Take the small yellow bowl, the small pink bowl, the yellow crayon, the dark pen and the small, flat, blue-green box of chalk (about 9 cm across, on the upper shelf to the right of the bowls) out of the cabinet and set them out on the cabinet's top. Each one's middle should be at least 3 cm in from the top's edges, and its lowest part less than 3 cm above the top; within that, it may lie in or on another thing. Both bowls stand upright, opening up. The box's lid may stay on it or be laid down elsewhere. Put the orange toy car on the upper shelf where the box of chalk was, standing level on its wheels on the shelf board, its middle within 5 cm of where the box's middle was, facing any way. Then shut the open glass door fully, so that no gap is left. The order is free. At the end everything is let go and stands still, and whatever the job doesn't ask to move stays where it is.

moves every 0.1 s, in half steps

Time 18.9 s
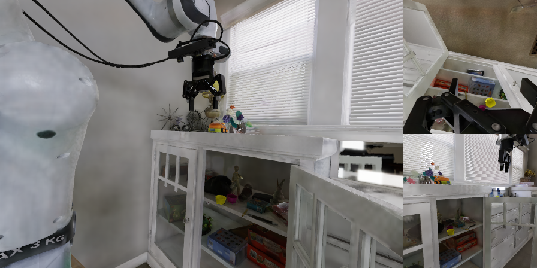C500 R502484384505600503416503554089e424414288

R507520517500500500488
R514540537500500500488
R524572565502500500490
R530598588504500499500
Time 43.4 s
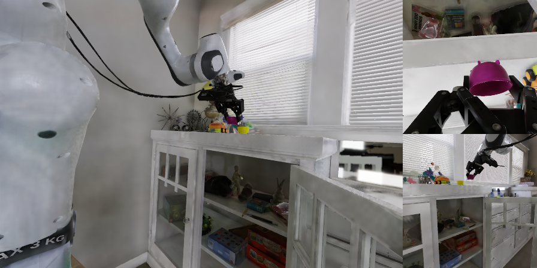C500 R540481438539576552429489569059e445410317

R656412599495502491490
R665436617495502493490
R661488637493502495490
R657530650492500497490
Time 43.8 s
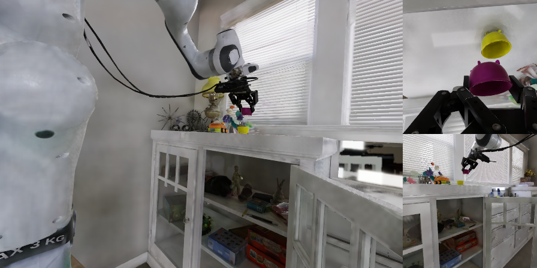C500 R558471449542575551431491572059e454413329

R634570644492498499490
R615592635494498501490
R591592609
R573580585
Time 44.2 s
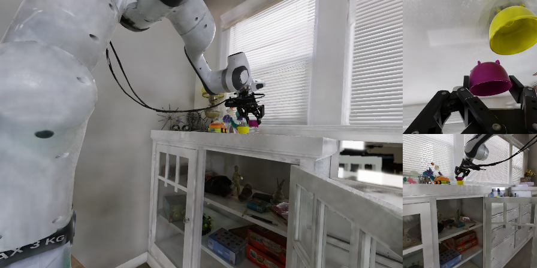C500 R571485464542577548431493572059e467423346

R554560562
R541544545
R533522534
R526508527
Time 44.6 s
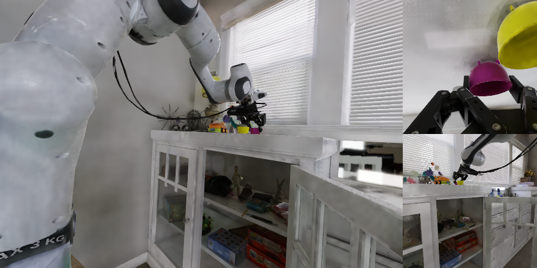C500 R574492468542578547431493572059e471427351

R522498524
R521498522
R519498521
R519500521
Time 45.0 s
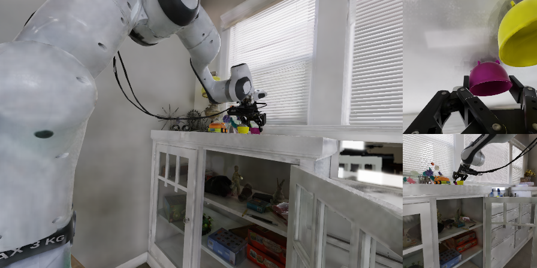C500 R575492469542577548431493572059e472428352

R517500519
R514498514
R509498510
R503498505
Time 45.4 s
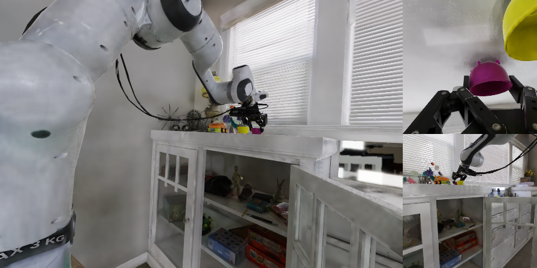C500 R577492471542577549431492572059e474430353

hold
R496498497
R494498497
R495498495
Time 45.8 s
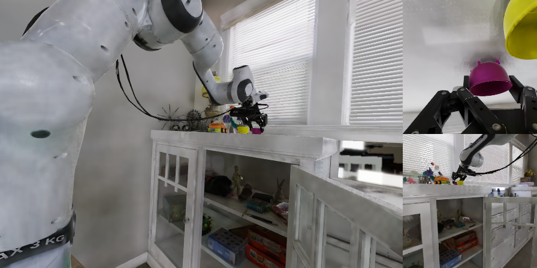C500 R577492472542577549430492571059e474430353

R497498495
R497498495
R497500495
R497498495
R497498495
R497498495
R497498495
R496498497
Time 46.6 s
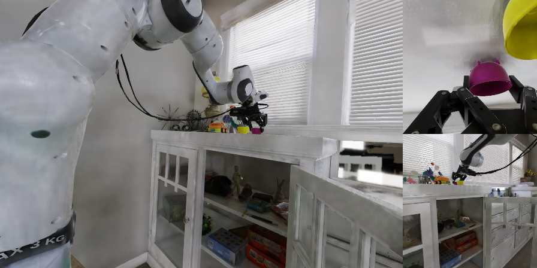C500 R577492472542577549430493571059e474430353

R498500498
hold
hold
hold
R498502498500500500518
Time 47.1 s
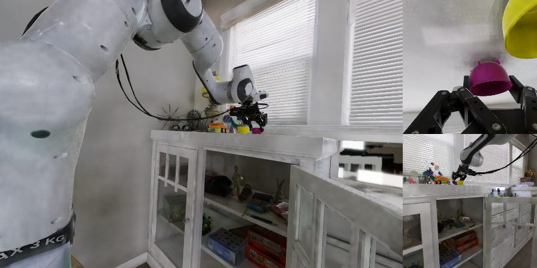C500 R577492472542577549430492571059e474430353

R498500498500500500518
R488480488498502502518
R478458476498504502512
R446446450495510503500
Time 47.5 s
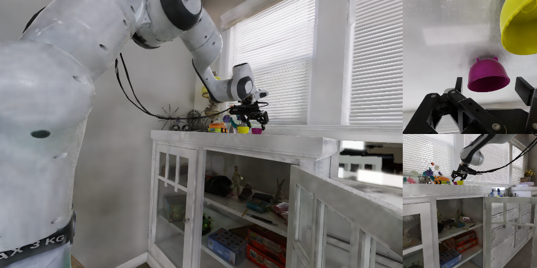C500 R576489470541577548431492572077e472428351

R417444429493518507500
R384458405488528510500
R364474392486534512500
R354498382484538513500
